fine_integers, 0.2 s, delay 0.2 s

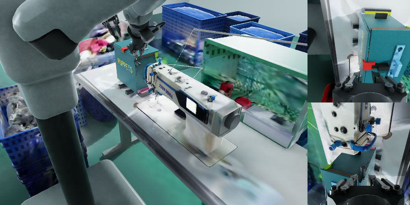R 422 71 271, 32 50 -81, -93 1 -36, 27. L 429 267 310, 15 -49 -86, 99 7 13, 30. Camera -124 -763 711, 50 65 -58, 80 -61 0
42173,7083,27062,-18562,17027,1439,2652,42894,26740,31036,18357,19069,-3573,2950

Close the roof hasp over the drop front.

done
